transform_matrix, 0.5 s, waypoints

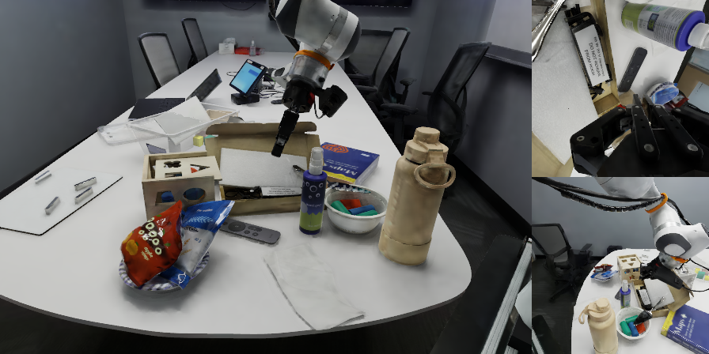R 567 -12 154, -10 61 -79, -60 59 53, 10. Camera 83 564 452, 60 -67 -44, -74 -68 3
matrix: -0.793 -0.602 -0.095 0.567 -0.525 0.595 0.609 -0.012 -0.310 0.533 -0.787 0.154; gripper: 0.010

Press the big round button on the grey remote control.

matrix: -0.745 -0.667 -0.035 0.559 -0.626 0.679 0.384 0.056 -0.232 0.308 -0.923 0.144; gripper: 0.000
